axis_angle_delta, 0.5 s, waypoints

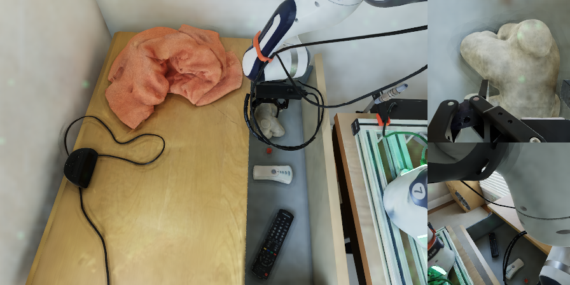R 311 -369 -182, 0 31 -95, 100 0 0, 83. Camera 468 188 671, 3 -46 -89, -100 -5 0

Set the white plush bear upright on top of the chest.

position: 0.2 -0.3 -1.0; rotation: -0.17 -0.90 0.40 0.5; gripper: 3.8
